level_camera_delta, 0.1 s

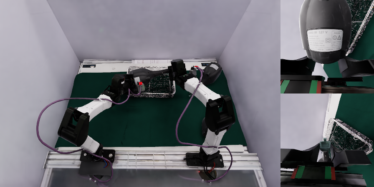R 168 781 670, 10 58 81, 18 79 -58, 39. L -106 796 607, 44 46 77, 17 80 -57, 73. Camera 964, -3 84 54, 100 4 0

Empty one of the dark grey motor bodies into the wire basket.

R489468544528511508461 L499449541528514505459
